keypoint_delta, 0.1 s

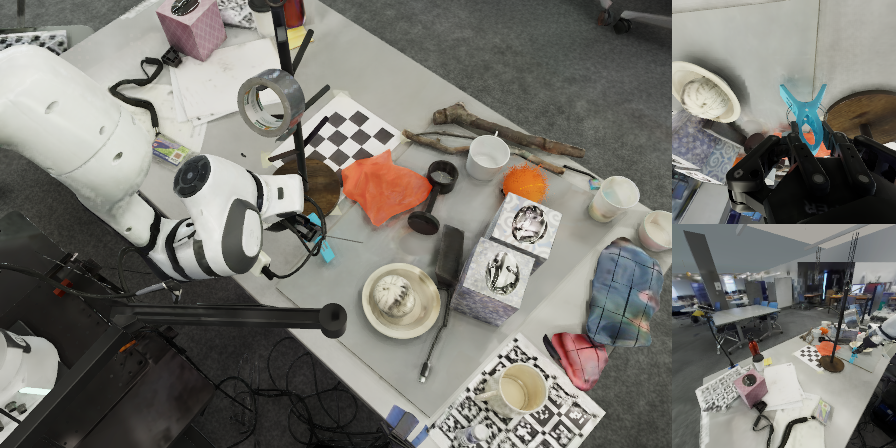R -54 905 456, 46 87 20, -67 19 72, 33. Camera 1018, 0 89 45, 100 1 0

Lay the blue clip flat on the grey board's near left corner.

R489494487491500510530496454
